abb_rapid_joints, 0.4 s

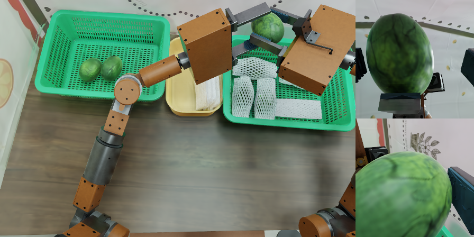R joints 129 -109 88 106 34 -82 145, 564 -91 322, 59 78 -19, 81 -59 9, 63. L joints -110 -105 115 -98 -67 45 -40, 559 -76 327, 35 -92 18, 2 20 98, 88. Camera 186 106 823, 34 -3 -94, -2 -100 2
T_ROB_R: MoveAbsJ [128.7,-109.4,87.8,106.2,34.2,-81.8,144.7], vmax, fine, tool0;
T_ROB_R: g_MoveTo 63.3;
T_ROB_L: MoveAbsJ [-109.6,-105.1,115.1,-97.9,-66.5,45.5,-40.3], vmax, fine, tool0;
T_ROB_L: g_MoveTo 88.0;

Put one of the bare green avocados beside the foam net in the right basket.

T_ROB_R: MoveAbsJ [129.0,-108.7,88.5,106.0,35.0,-81.6,144.2], vmax, fine, tool0;
T_ROB_R: g_MoveTo 59.2;
T_ROB_L: MoveAbsJ [-109.3,-104.0,114.8,-99.1,-66.6,46.3,-41.5], vmax, fine, tool0;
